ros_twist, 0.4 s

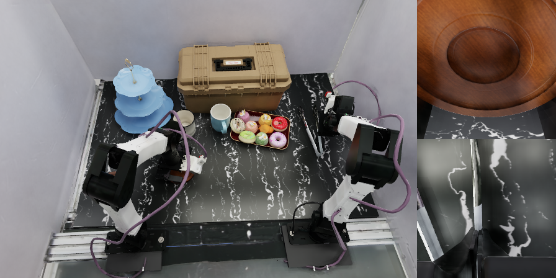R 391 -414 32, 56 -8 -82, -13 -99 0, 2. L 267 204 17, -1 -12 -99, -96 27 -3, 89. Camera -163 50 934, 52 0 -86, -4 -100 -2

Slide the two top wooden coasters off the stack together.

right_twist: {linear: {x: 0.000, y: 0.001, z: 0.000}, angular: {x: 0.00, y: 0.00, z: 0.00}}
right_gripper: {position: 0.000}
left_twist: {linear: {x: -0.011, y: -0.115, z: 0.000}, angular: {x: -0.01, y: 0.00, z: -0.18}}
left_gripper: {position: 0.088}
